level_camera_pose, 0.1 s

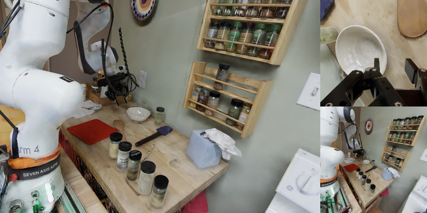R -153 401 989, 46 89 4, -88 46 -9, 44. Camera 510, 6 36 93, 99 -17 0
R462600497546589504412546491044

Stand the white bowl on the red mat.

R467607503545589505411545491045
